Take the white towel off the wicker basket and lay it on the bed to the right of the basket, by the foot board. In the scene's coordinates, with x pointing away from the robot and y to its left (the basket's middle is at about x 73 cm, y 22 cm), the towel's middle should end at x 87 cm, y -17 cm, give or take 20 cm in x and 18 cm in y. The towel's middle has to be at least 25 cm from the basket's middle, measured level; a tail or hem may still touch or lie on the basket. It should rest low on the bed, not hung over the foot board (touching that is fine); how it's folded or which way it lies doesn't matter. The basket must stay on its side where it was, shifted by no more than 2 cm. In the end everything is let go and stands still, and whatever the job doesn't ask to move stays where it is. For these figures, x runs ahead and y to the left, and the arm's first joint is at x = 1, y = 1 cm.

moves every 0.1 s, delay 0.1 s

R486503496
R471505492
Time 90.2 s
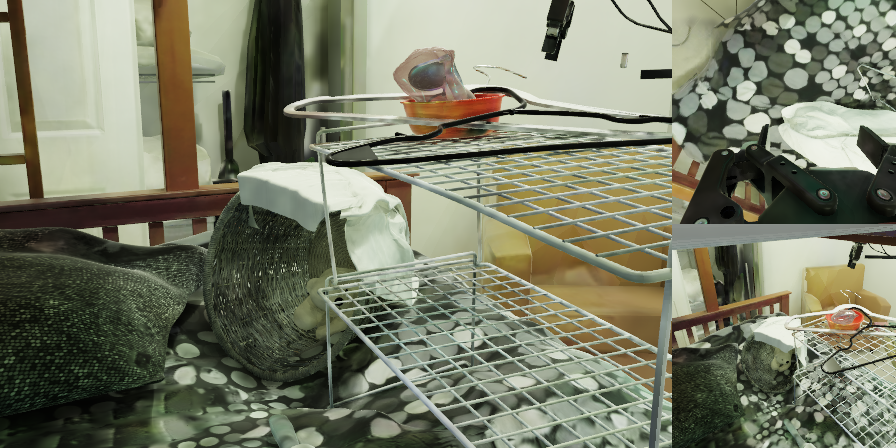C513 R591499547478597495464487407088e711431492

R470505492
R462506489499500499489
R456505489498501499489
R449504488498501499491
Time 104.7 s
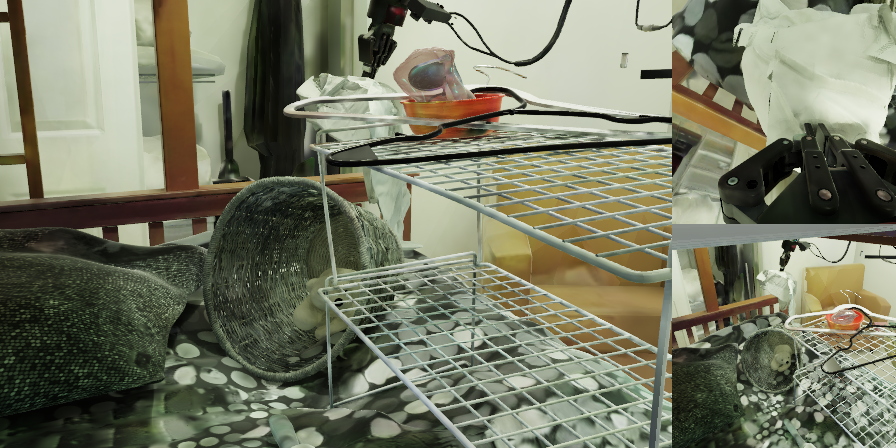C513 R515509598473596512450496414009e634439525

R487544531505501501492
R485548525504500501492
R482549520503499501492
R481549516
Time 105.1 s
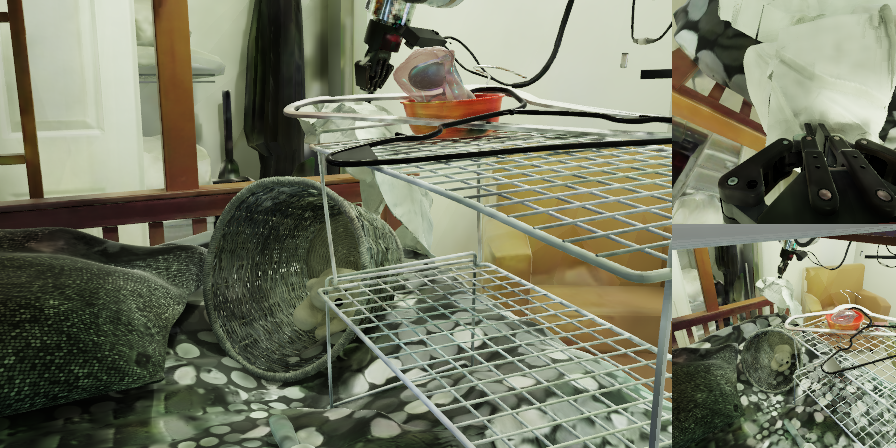C513 R514522607473595515448499415009e629444528

R479549512
R479549508
R479549506
R479549505
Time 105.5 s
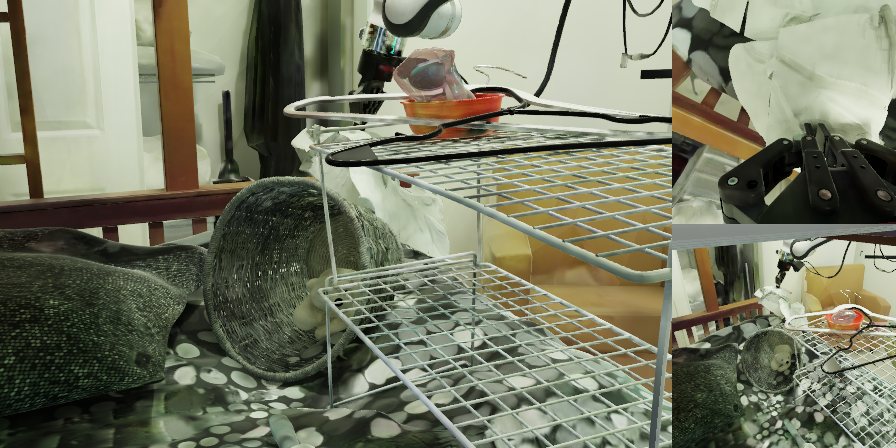C513 R511535609474595516448500414009e624449531

R479549505
R479549505
R480550505
R481551505
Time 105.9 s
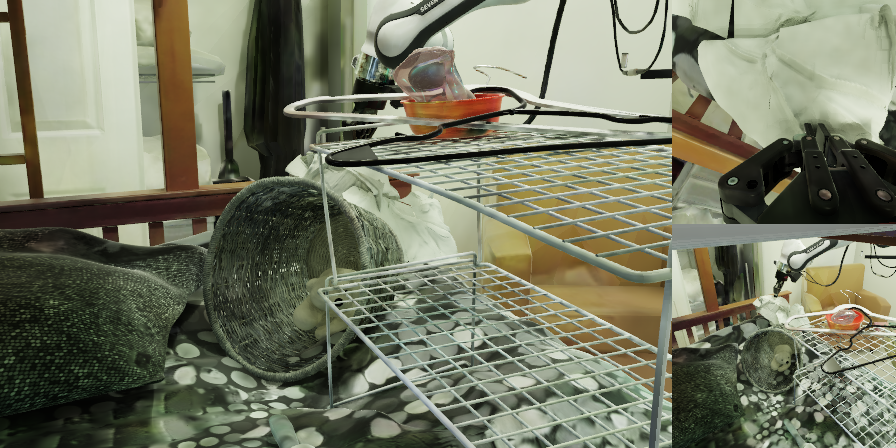C513 R508549609474595516448500414009e619456533

R482549504
R484538504
R486532504
R487527504
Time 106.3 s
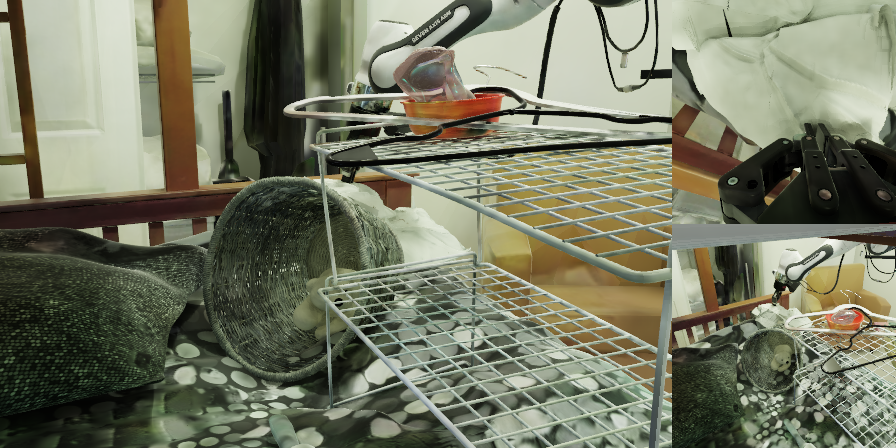C513 R504564609474595516449500414009e615464535

R490526503
R492528503
R494530503
R495530502
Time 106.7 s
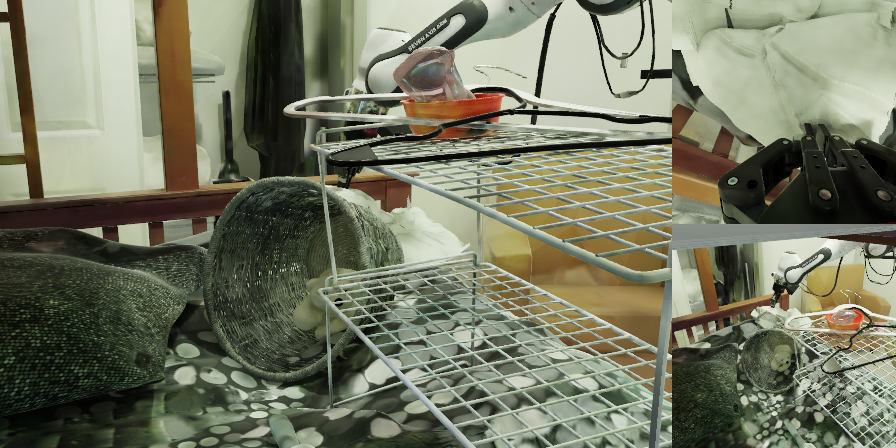C513 R502566610473595516448500414009e613466536

R496530501
R497530500
R498530499
R499531499
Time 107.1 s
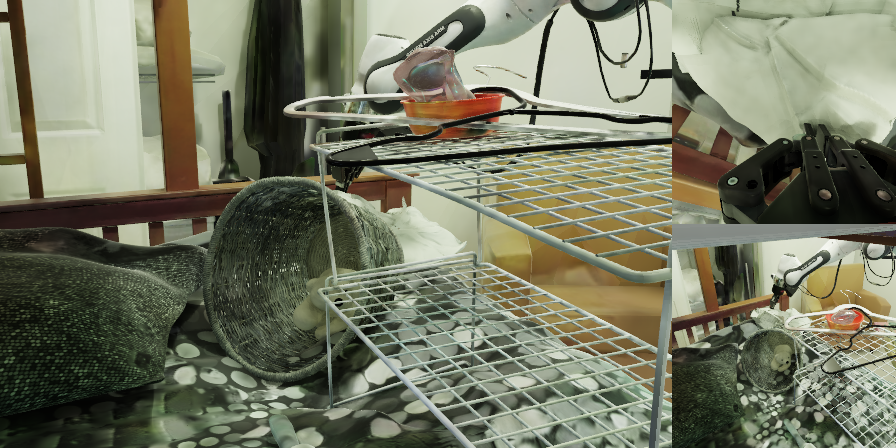C513 R501569611472594517448500414009e612469537

R499529499
R499526499
R497518500
R495509501
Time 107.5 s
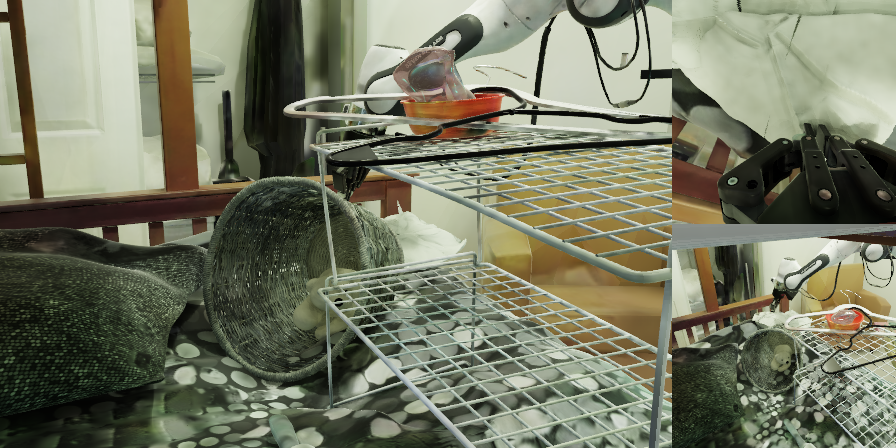C513 R502574610473595516448500414009e612471537

R494504501
R494503501
R495504501
R496504501
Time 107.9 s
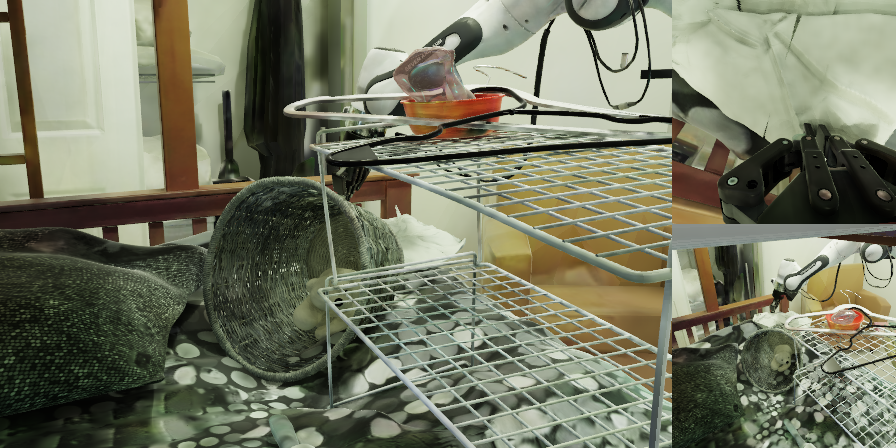C513 R502576610473595516449500414009e611472537

R497503500
R498501500
hold
hold
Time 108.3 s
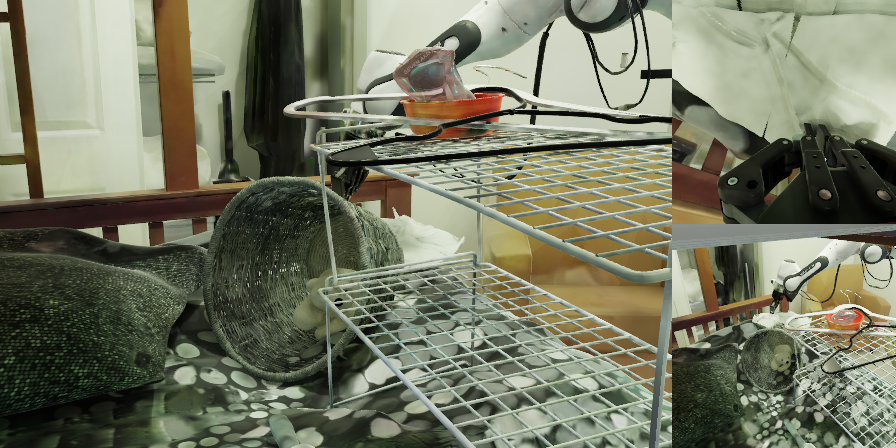C513 R501577610472595516449500414009e611473538

hold
hold
R500500500500501500531
R500500500500501500531
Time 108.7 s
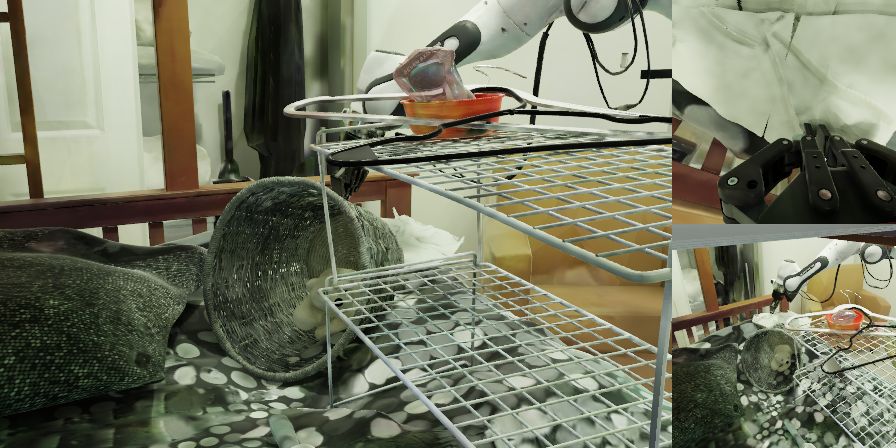C513 R501577610472595516449500414009e611473538

R501500500501501500530
R501500500501500499520
R502501500500500499511
R503501500
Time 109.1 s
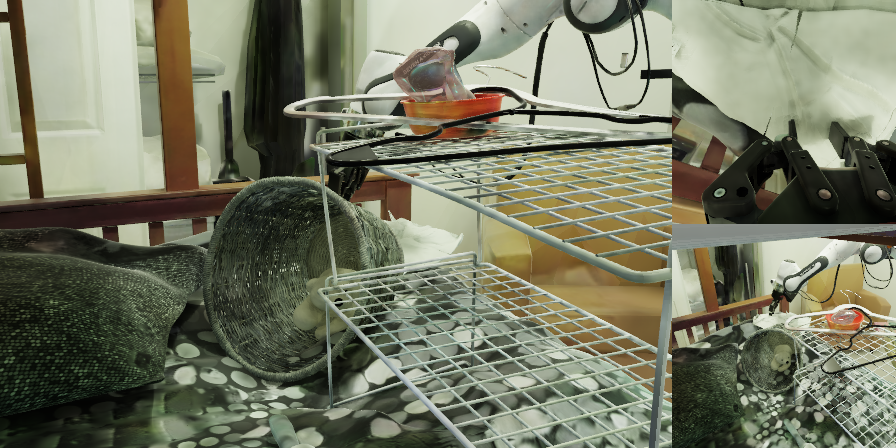C513 R500576610471594517449500414040e611473537

R503501501
R503501501
R502500500
hold
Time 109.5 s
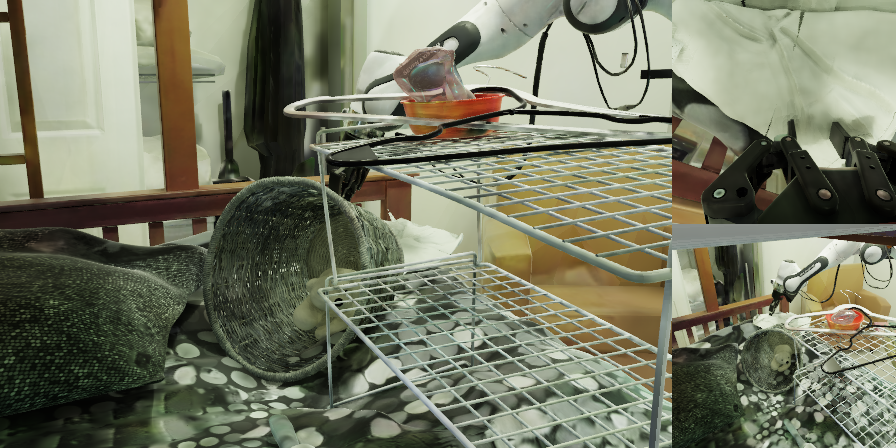C513 R501577610472594517449500414040e611473537

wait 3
R505486496
R509473494
R517454490
R525439486
R535432481498500495514
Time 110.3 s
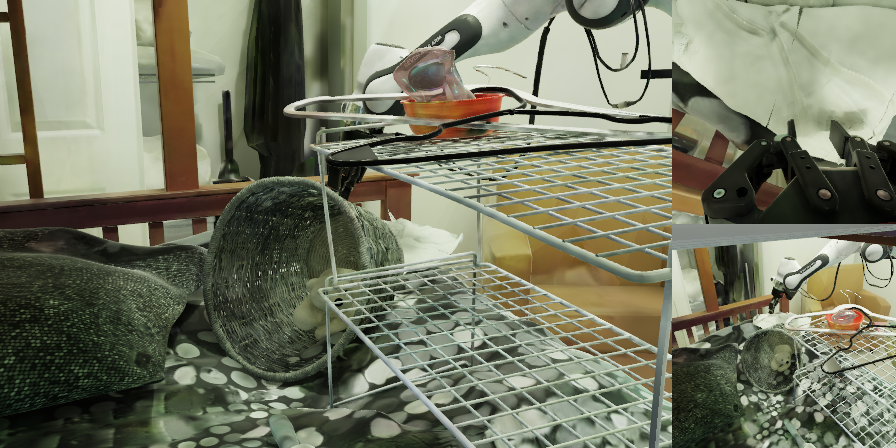C513 R500571611471594517449500414040e612470537

R542430476496500492514
R547432474495500490523
R548434475495500490513
R549438476496500490523
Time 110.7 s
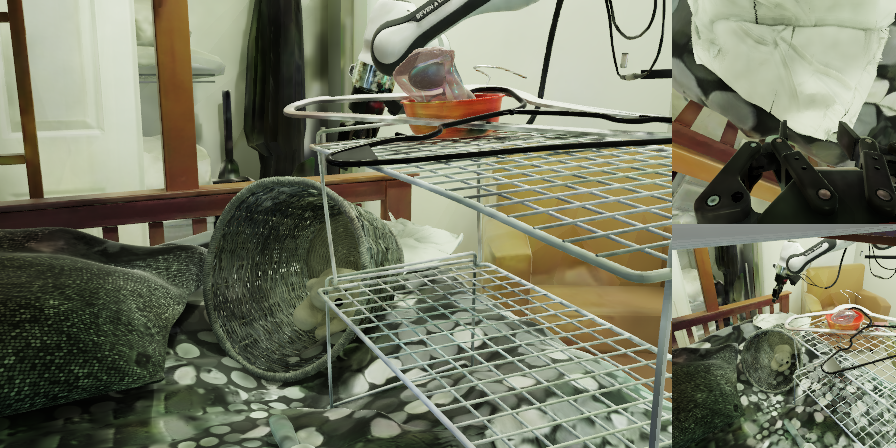C513 R508551606476596513449499414059e619457533

R548440477496501490514
R547441477496501490523
R546441478496501490515
R535459483498501493512
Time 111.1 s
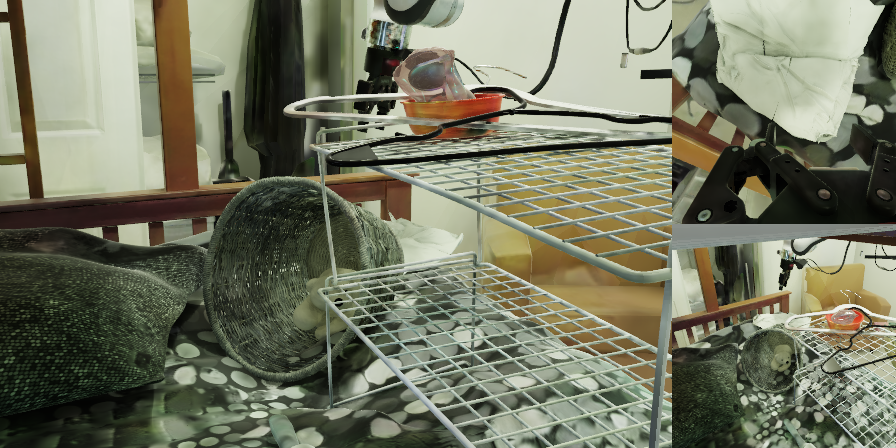C513 R517535602483598508450498413077e626447529

R524476489500502495505
R514493494501502497500
R510503497502502497500
R508505498502502498500
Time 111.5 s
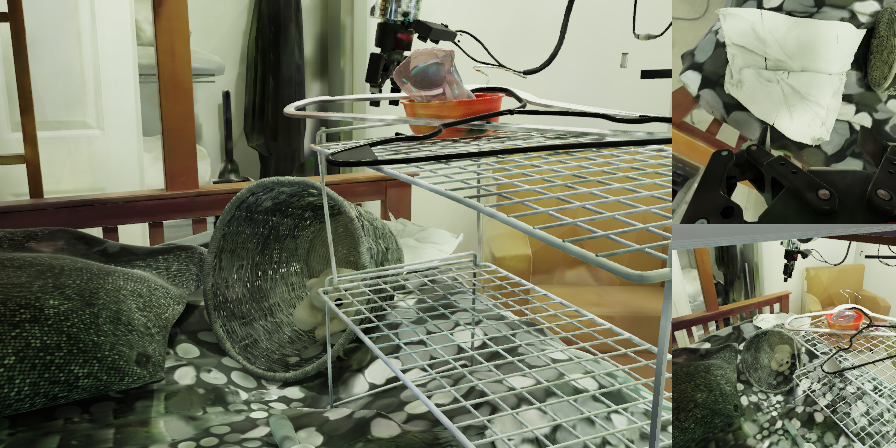C513 R524523598488599504450498413089e631442527

R507503499502502498500
R504500499
R503498499
R501496500
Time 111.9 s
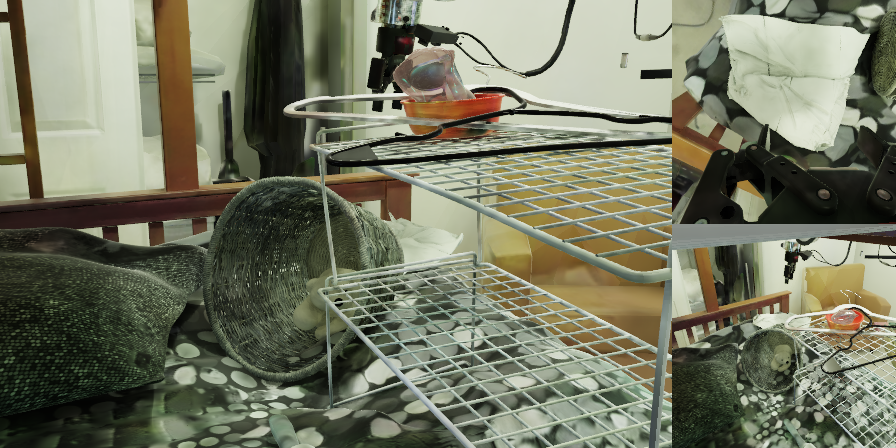C513 R526525598491599505449500414089e631442526

R501497500
R500498501
hold
hold
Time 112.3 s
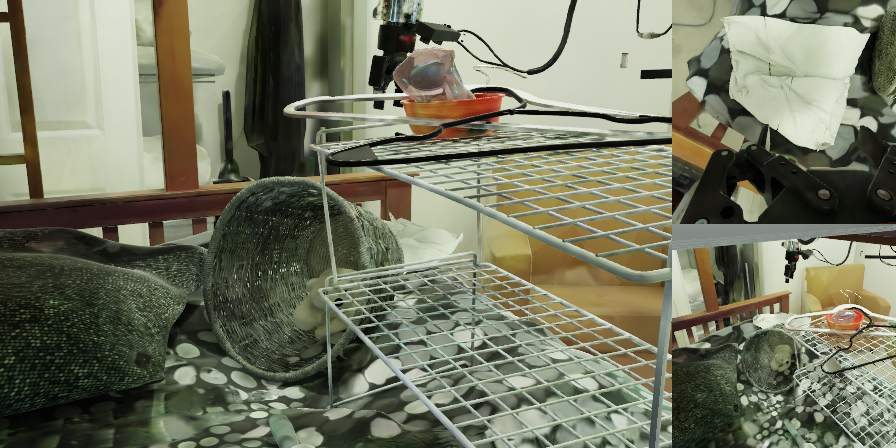C513 R526524598490599506449500414089e632441526

R499502500
R499501500
hold
hold
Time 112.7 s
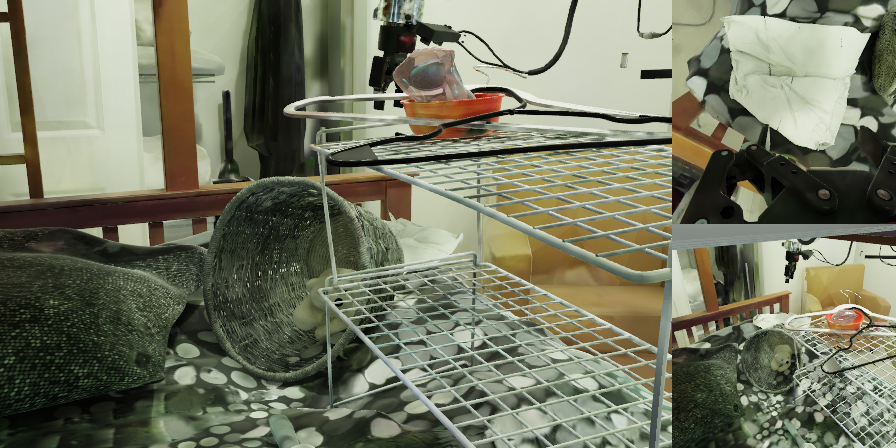C513 R526524598490599506449500414089e632441526

hold
hold
hold
hold
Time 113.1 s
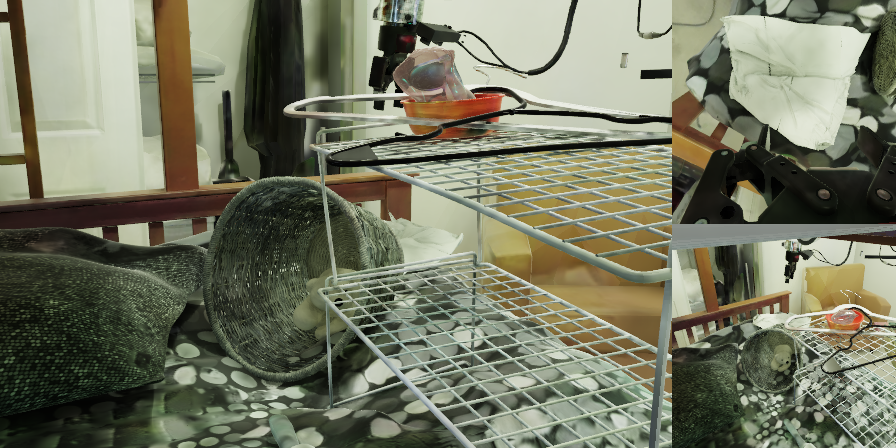C513 R526524598490599506449500414089e632441526

hold
hold
hold
hold
